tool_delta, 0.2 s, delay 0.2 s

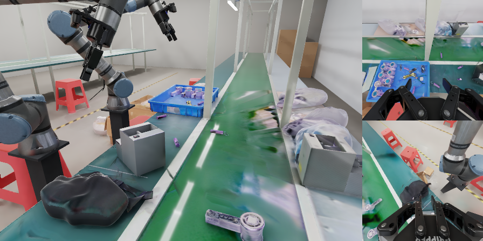R -300 128 698, -34 87 -36, -51 15 85, 31. L -43 37 1360, 48 86 -14, -28 1 -96, 88. Camera 477, 0 36 93, 100 -1 0

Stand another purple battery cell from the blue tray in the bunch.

R504500502499500501501 L502496503499499498500
